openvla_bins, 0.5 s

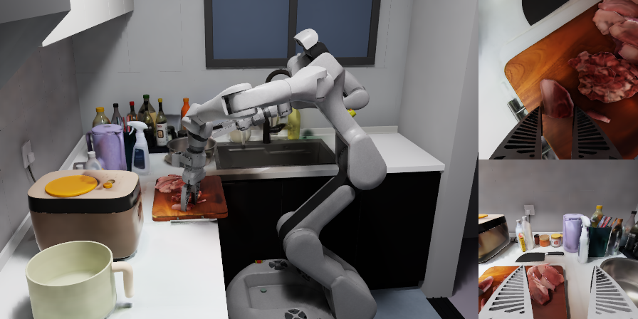R -116 -125 2124, -93 36 2, -10 -32 94, 119. L -201 179 1871, -15 90 41, 47 -30 83, 59. Base. Camera 855, 0 -94 -34

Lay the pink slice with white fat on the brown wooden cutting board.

128 128 128 128 128 128 253 133 97 114 128 128 128 163 128 128 128
